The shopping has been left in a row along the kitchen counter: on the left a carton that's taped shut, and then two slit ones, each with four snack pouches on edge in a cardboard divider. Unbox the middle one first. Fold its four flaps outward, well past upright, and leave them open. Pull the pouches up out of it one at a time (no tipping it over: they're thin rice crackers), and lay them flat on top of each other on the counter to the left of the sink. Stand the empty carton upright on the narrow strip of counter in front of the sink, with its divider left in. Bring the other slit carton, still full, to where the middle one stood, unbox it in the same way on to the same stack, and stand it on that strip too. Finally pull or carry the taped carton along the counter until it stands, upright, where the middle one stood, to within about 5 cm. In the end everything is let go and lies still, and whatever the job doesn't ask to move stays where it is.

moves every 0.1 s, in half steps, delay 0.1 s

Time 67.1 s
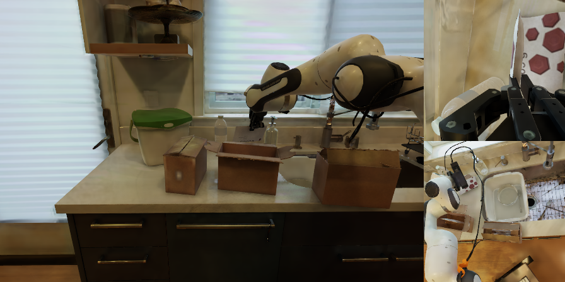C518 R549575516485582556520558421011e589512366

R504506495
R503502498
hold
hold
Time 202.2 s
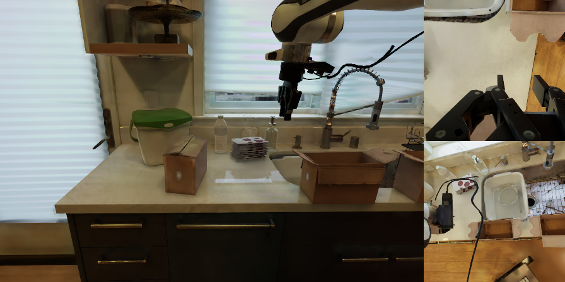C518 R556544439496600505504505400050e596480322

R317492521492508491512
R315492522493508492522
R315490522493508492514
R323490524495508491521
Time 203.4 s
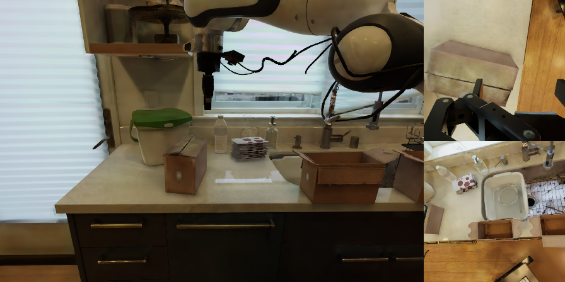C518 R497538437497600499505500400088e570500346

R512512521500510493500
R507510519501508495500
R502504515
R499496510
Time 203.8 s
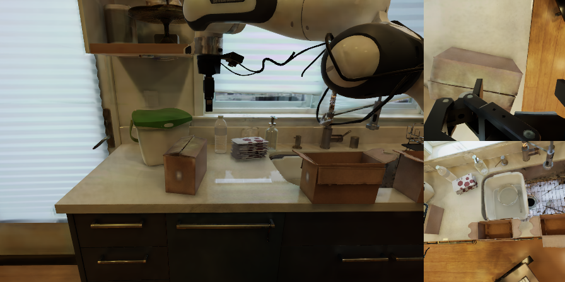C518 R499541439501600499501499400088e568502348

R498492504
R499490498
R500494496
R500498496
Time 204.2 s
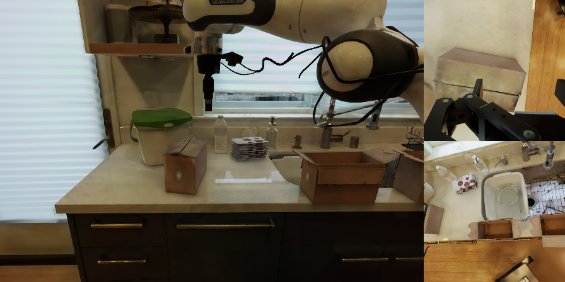C518 R499540440500600500500500400088e568504349

R502502496
R502502496
R502502496
R502502496
R502502496
R502502496
R502502496
hold
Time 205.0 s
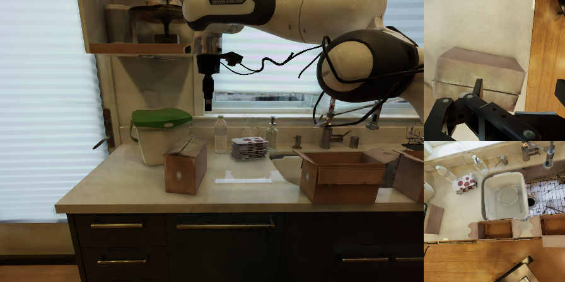C518 R499540440500600500501500400088e568504349

hold
R502496499
R500496500
hold
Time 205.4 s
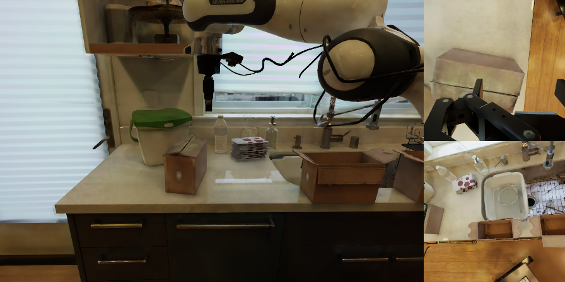C518 R499540439501600499501499400088e568503349

hold
hold
R498502504
R498500504
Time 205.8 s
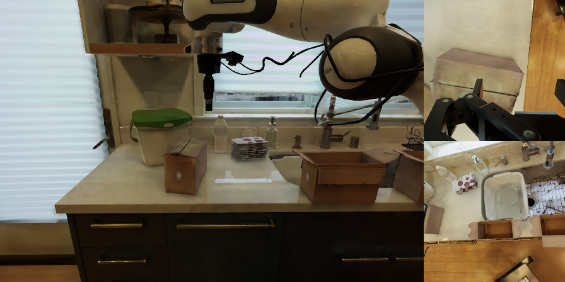C518 R499540439501600499501499400088e568503349

hold
hold
R477512509517504497500
R456524517533508492500
R434538518550514486500
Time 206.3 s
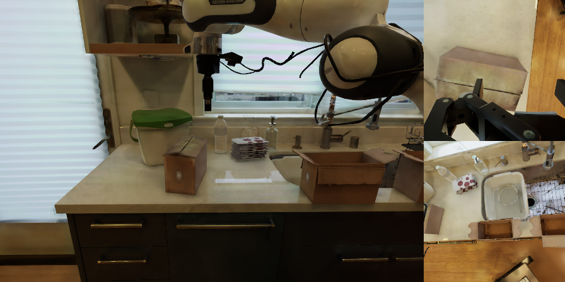C518 R496541442501600507500507400088e567502347

R422546514560516480500
R419548513565520480500
R423550516568520481500
R427548522570522484500
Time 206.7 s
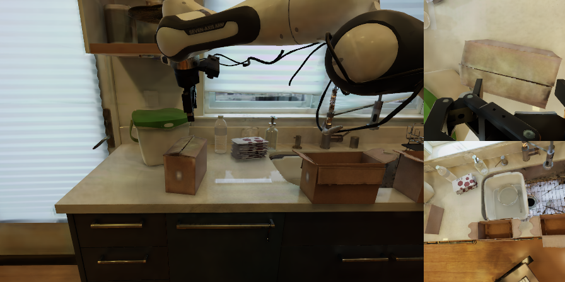C518 R482547445512592538495539408088e562500339

R430548528570522484500
R425548535571522486500
R419552539571522486500
R415566549571522486500
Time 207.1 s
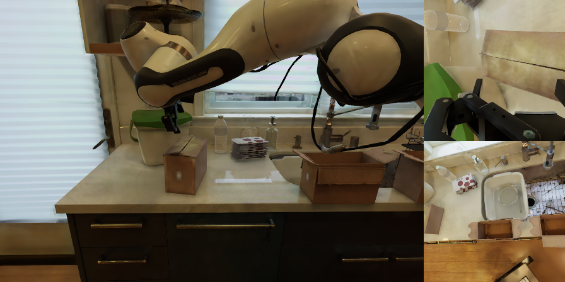C518 R472554447524571566493569428088e553505334

R410578556568522485500
R425594561556518488500
R442606563543518490500
R466612560529516494500
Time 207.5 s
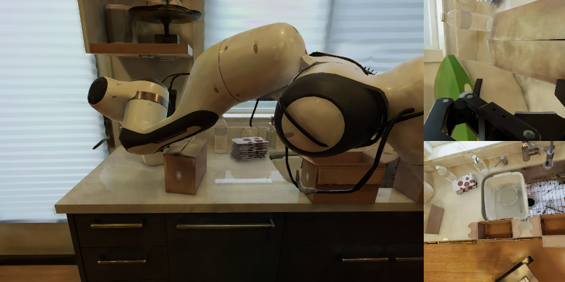C518 R462567453534548581495587450088e541520335

R483626554515516498500
R495634554508514498500
R499626552506514499500
R500604539504512502500
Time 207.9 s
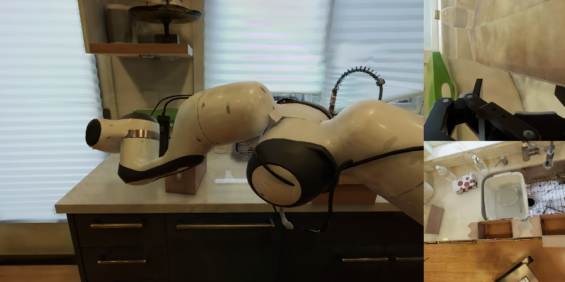C518 R461585461539542582496590456088e535540340

R499588526501508502500
R507560508499506503500
R514532496498506501500
R517516490497506502500
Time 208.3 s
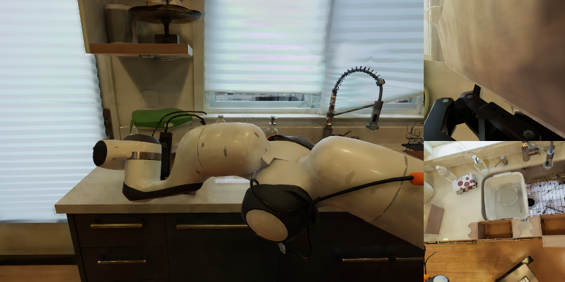C518 R462595465541540582495591458088e535555344

R531508486492506502500e497412479
R545506482490506503500
R567504476483508503500
R585504468478508502500
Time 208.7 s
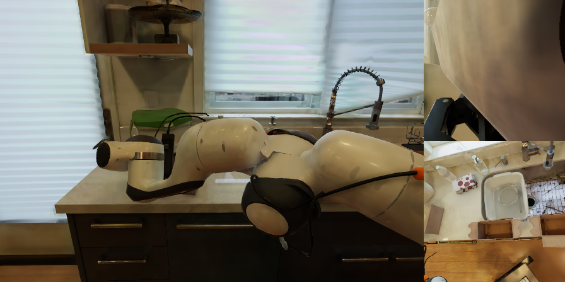C518 R465596466541541581495590457088e535550344

R599506462473508502500
R603508457472508503500
R605512454468508505500
R605514449466508506500
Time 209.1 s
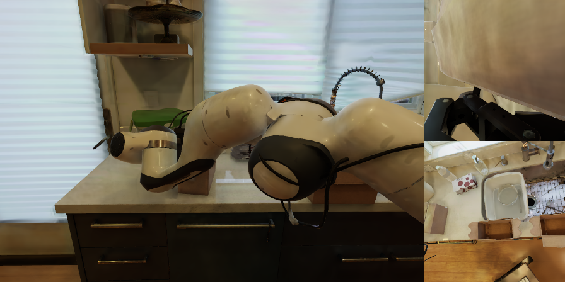C518 R478595465544548576495585448088e539531341

R605516449462506506500
R606516451458504508500
R607514453456502508500
R606510455457502510500
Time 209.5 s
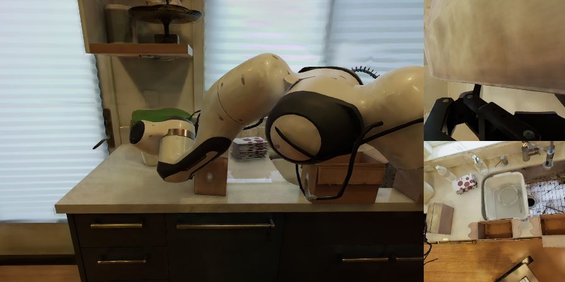C518 R493597462545560567493577436088e546517340

R604506456457502510500
R602506456457500510500
R600504457457500510500
R596504459460500510500
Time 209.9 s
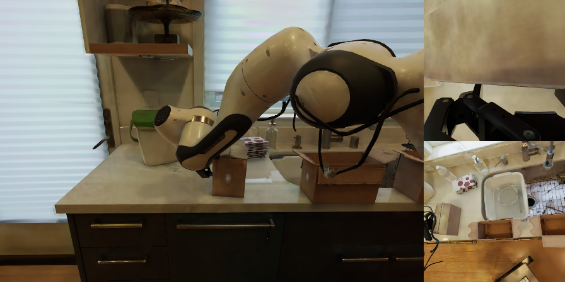C518 R509598458544572554491564423088e555507340

R589502461461500509500
R579502465466500509500
R551500472475500508500
R524500478484500508500
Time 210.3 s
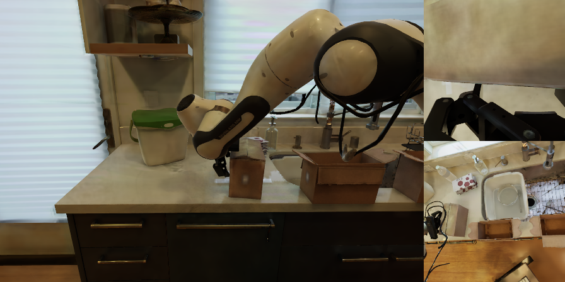C518 R522598455542580542490551415088e562500340

R504500484490500506500
R494502485493500504500
R492502491494502506500
R494500494496502505500
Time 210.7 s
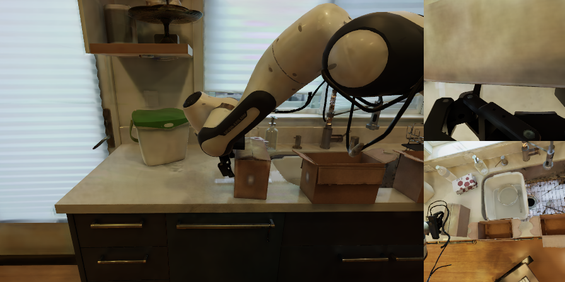C518 R523598453541581541490549413088e565498340

R496498498
R498496501
R498496501
hold
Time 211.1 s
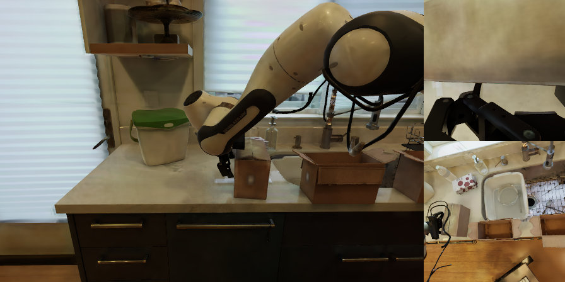C518 R523598453540583539488547413088e565498340

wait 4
R486490504
R474482506
R471454506495500499500
R475430505490500499500
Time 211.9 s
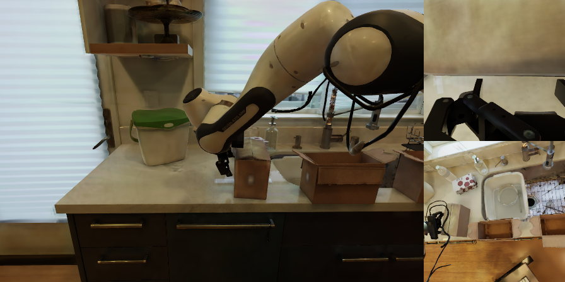C518 R520595453539583539488547412088e565498340

R482394506486502499500
R490364503481502500500
R503344501476500503500
R512336497474500506500
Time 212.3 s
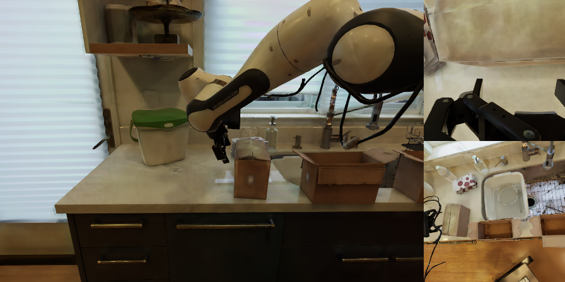C518 R518578453539587532488539409088e567497340

R543350490473498516500
R571368486470496525500
R603394481468496533500
R624410473469494537500
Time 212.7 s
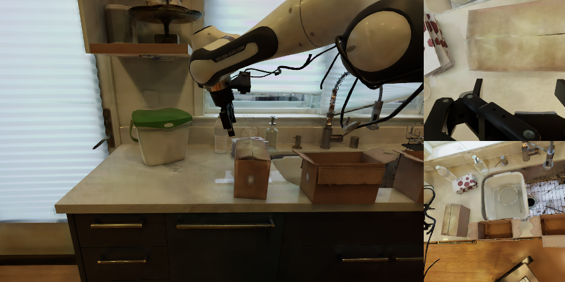C518 R526556452528594519486524404088e574493339

R629422467470494539500
R627434459471494538500
R604452459475496531500
R583466464480496526500
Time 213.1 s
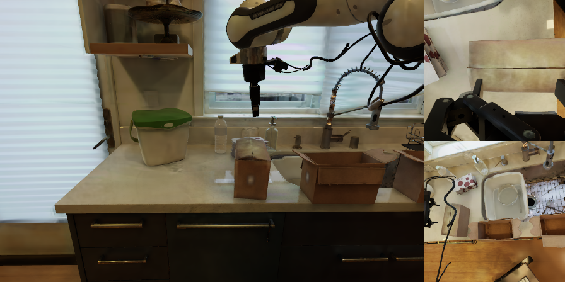C518 R545543449507600505486506401088e585487335

R547486474488498514500
R523502484492500507500
R507512489
R502516492
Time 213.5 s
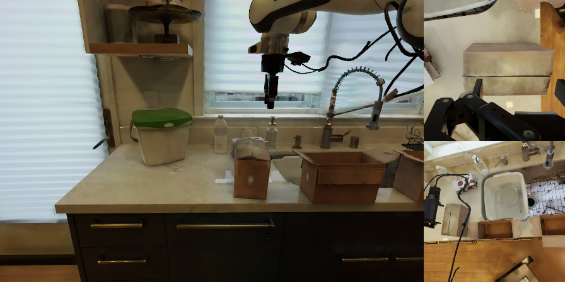C518 R550539447499600501487501401088e590485333

R503514493
R503512493
R504508495
R503506498
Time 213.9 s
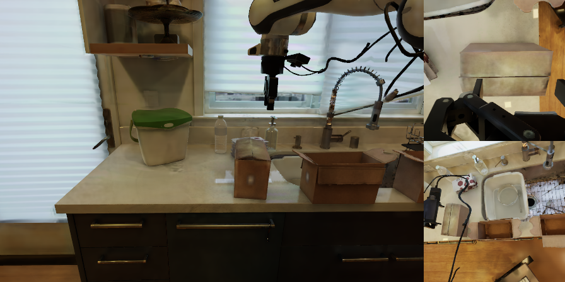C518 R550541446500600500487500401088e589485333

R503502498
hold
hold
hold
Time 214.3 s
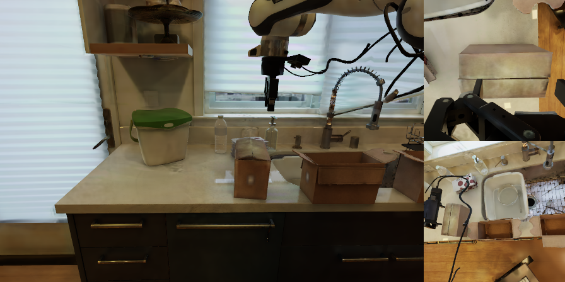C518 R551541446500600500487500401088e589485333

hold
hold
hold
hold
hold
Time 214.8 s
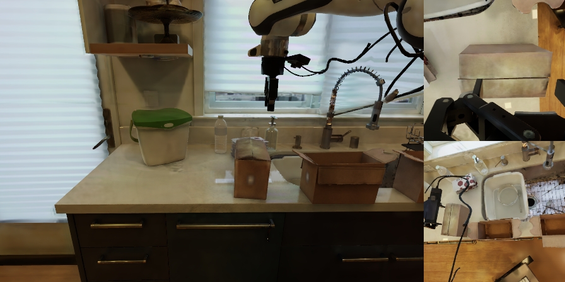C518 R551541446500600500486500401088e589485333

hold
hold
hold
hold
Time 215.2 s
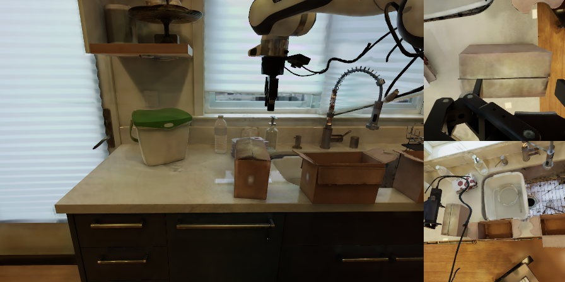C518 R551541446500600500486500401088e589485333

hold
hold
hold
hold
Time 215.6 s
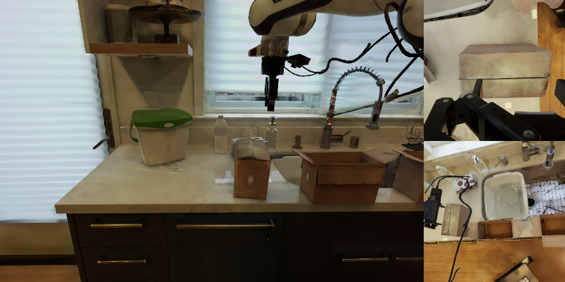C518 R551541446500600500486500401088e589485333

done
